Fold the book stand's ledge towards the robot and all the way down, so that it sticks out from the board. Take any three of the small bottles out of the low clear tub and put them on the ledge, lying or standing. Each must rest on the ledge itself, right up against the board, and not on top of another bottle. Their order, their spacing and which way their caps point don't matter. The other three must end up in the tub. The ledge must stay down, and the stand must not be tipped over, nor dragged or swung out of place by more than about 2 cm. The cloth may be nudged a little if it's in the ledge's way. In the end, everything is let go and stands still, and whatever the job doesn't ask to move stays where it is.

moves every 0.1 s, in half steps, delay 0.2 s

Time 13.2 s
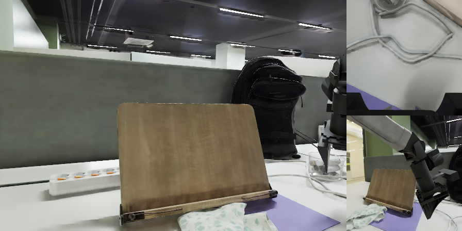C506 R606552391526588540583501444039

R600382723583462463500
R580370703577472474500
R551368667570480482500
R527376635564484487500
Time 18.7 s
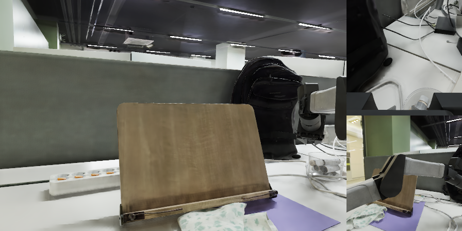C506 R626546457553544572580501441026

R496532501
R499516498
R502496499
R503486500
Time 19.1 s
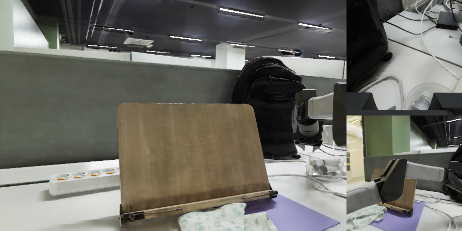C506 R625553457552547571581500441026

R501482502
R501482502
R503482500
R504482502
R503480503
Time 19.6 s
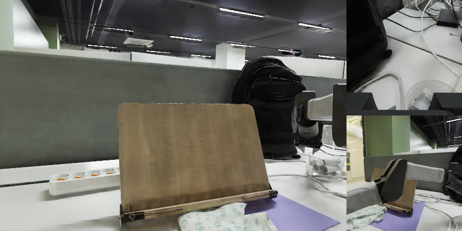C506 R625554456552548571581500441026

R503474503
R501474504
R504482505504500499495
R504492507504500499495
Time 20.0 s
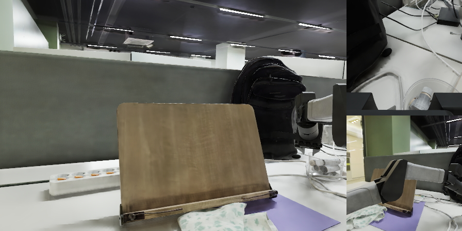C506 R625554456552548571581500441026

R504504507502500499495
R502516506
R501534502
R501574494488500502500
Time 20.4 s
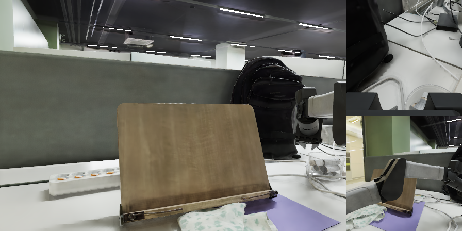C506 R625545459553542574581502441020

R501592494486500501500
R502594493486500501500
R502592493486500501500
R501590492484500503500
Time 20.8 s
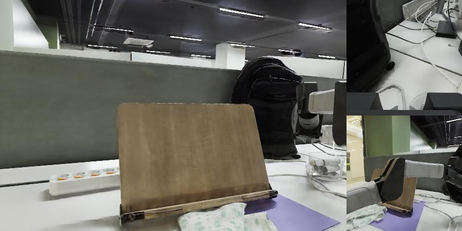C506 R626544459553541574581503441019

R499584493487500503495
R499580493487500503495
R499570493487500503495
R499550493491500502495
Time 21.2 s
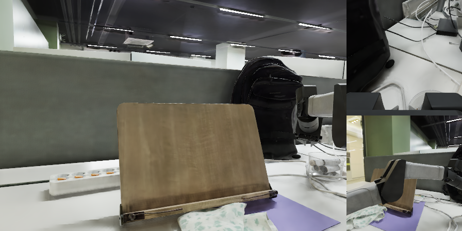C506 R626549459553543573581502441011

R499524496496498501495
R496498498498498501495
R495496497498496501495
R495496497
